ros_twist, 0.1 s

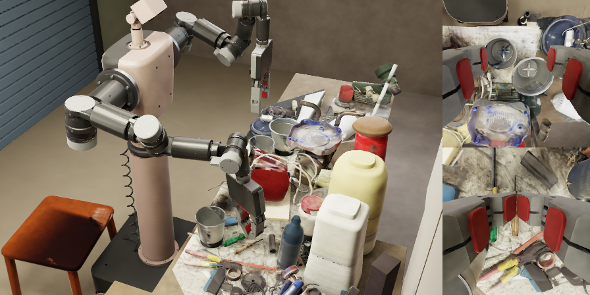R 533 -271 52, 11 12 -99, 82 -58 2, 11. L 390 278 254, -1 6 -100, 6 100 6, 100. Camera 883 -1532 1310, -29 77 -56, 94 35 0

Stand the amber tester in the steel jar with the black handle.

right_twist: {linear: {x: 0.000, y: 0.000, z: 0.000}, angular: {x: 0.00, y: 0.00, z: 0.00}}
right_gripper: {position: 0.014}
left_twist: {linear: {x: 0.000, y: 0.000, z: 0.000}, angular: {x: 0.00, y: 0.00, z: 0.00}}
left_gripper: {position: 0.100}
